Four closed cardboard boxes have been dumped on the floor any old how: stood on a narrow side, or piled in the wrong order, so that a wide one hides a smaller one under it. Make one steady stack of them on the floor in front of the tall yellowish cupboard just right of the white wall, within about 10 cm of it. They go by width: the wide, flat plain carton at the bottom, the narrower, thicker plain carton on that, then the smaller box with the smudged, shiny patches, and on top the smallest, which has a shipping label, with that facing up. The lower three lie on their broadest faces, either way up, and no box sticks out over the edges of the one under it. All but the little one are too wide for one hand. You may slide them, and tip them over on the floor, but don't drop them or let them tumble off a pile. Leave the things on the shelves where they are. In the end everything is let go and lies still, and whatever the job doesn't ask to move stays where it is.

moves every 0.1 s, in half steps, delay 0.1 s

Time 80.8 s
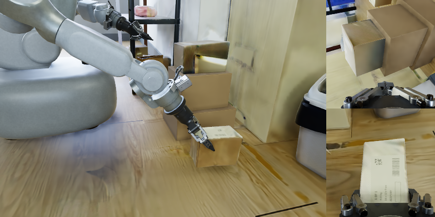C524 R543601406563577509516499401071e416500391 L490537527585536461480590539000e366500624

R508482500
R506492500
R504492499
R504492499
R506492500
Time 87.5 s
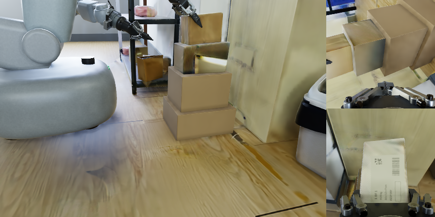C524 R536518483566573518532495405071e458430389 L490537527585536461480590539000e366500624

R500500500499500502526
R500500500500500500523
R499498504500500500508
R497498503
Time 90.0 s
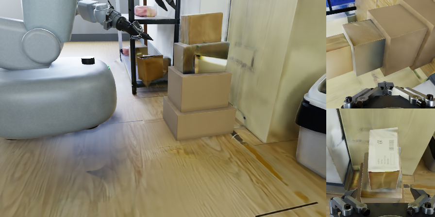C524 R510504476566573518532495405096e437437375 L490537527585536461480590539000e366500624

R493500496
hold
hold
hold
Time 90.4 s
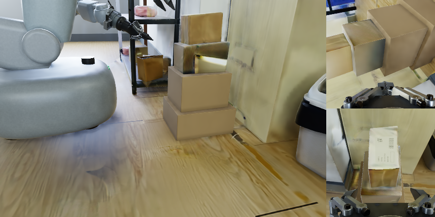C524 R509504476566573518532495405096e436438375 L490537527585536461480590539000e366500624

hold
hold
hold
hold
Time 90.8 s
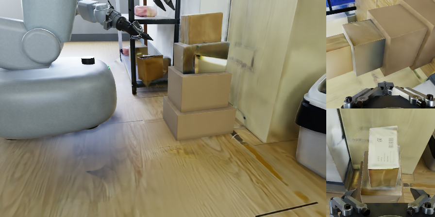C524 R509504476566573518532495405096e436438375 L490537527585536461480590539000e366500624

hold
hold
hold
hold
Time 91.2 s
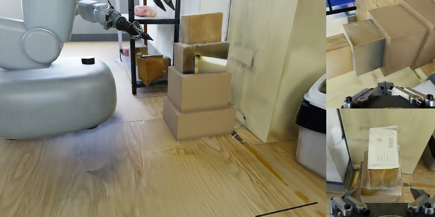C524 R509504476566573518532495405096e436438375 L490537527585536461480590539000e366500624

hold
hold
hold
hold
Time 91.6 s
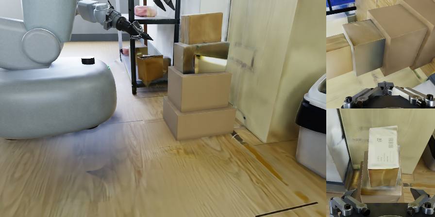C524 R509504476566573518532495405096e436438375 L490537527585536461480590539000e366500624

done
